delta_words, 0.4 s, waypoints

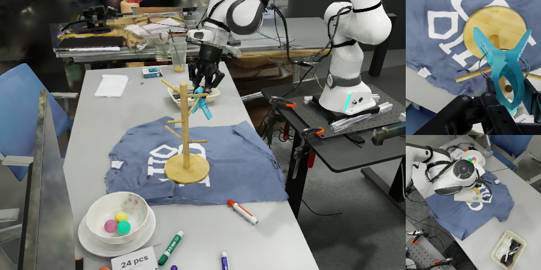R -12 623 1113, -25 91 -33, 81 2 -58, 33. Camera 892, 0 58 81, 100 0 0

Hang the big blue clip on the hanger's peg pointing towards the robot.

R right 55 up 36 away 2 cw 12 tipright 1 close 33
